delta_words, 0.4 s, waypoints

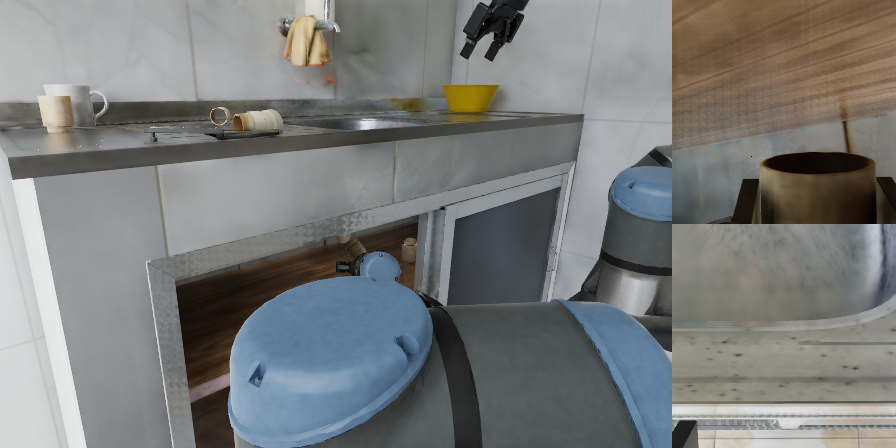R 302 -69 971, -32 87 38, 77 0 64, 87. L 62 444 1030, -8 38 92, -99 -9 -5, 49. Camera 72, 0 30 95, 100 0 0

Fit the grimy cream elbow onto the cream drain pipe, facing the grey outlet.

L left 77 up 24 away 46 tipaway 5 cw 14 tipright 8 close 40
